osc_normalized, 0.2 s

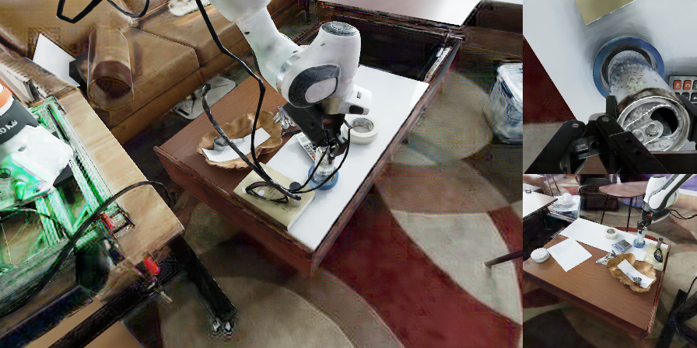R 588 -264 132, 0 1 -100, 25 97 1, 54. Camera 153 -603 725, 33 53 -78, 77 -63 -11

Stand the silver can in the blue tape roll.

[0.003, 0.002, -0.001, -0.004, -0.002, 0.003, -0.24]
